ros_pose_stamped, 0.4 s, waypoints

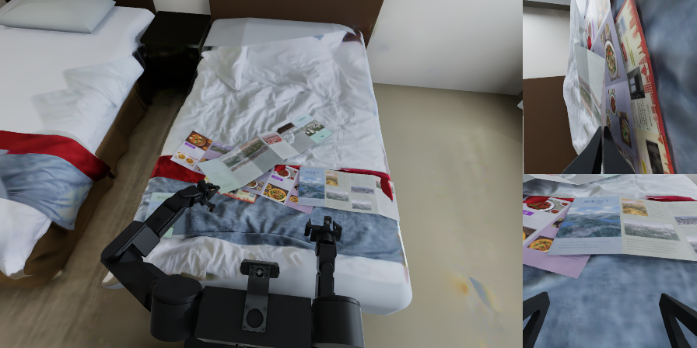R 436 -243 54, 92 -2 -40, -1 -100 1, 99. L 546 229 76, 63 -68 -37, -27 25 -93, 1. Camera -101 -2 1152, 57 3 -82, 9 -100 3
right_pose: {position: {x: 0.4362, y: -0.2430, z: 0.0545}, orientation: {x: 0.837, y: -0.003, z: 0.547, w: 0.007}}
right_gripper: {position: 0.0994}
left_pose: {position: {x: 0.5461, y: 0.2287, z: 0.0763}, orientation: {x: -0.314, y: 0.765, z: -0.527, w: 0.196}}
left_gripper: {position: 0.0012}

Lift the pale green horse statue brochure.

left_pose: {position: {x: 0.5471, y: 0.2285, z: 0.1092}, orientation: {x: -0.306, y: 0.750, z: -0.549, w: 0.206}}
left_gripper: {position: 0.0000}
